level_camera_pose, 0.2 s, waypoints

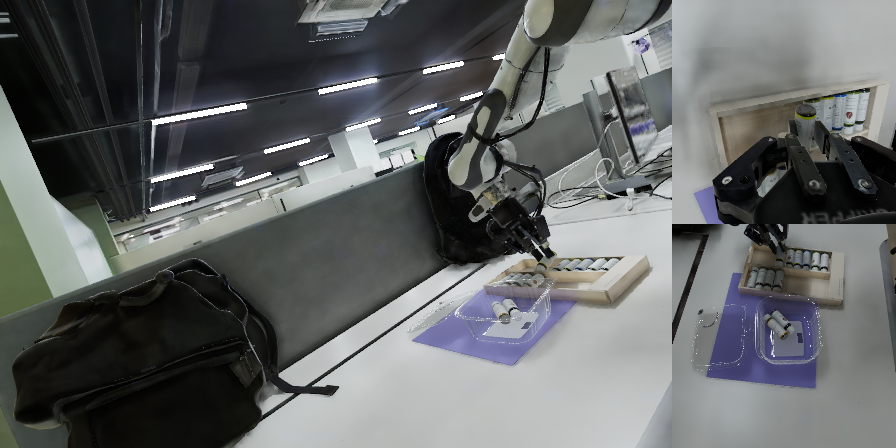R 450 313 871, 17 90 -39, 38 -43 -82, 22. Camera 362, -2 5 100, 93 37 0
R612578468517590461538457418022

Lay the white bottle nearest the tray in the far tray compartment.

R612579468516591461538458418000
